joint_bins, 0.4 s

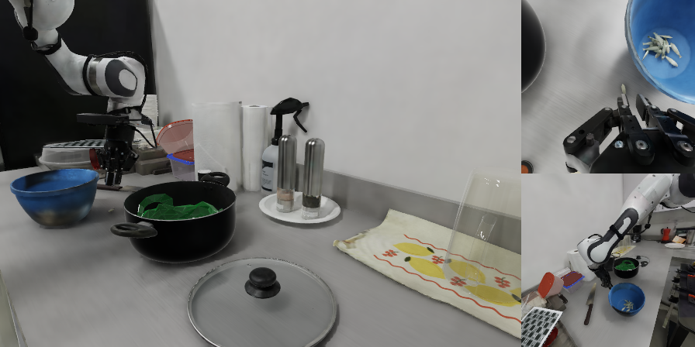R joints 21 53 10 -81 -10 111 5, 549 296 81, -33 -18 -93, -48 88 0, 19. Camera 239 -596 368, 68 68 -29, 71 -70 2

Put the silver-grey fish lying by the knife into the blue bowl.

129 133 126 120 128 142 129 57
